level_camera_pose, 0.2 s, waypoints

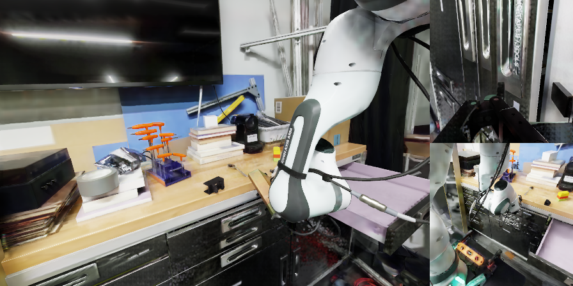R 159 381 594, -25 79 57, -35 -62 70, 54. Camera 657, -2 23 97, 100 7 0
R540595398475579557465438570054

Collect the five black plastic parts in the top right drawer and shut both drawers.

R538600401475579556465438570054
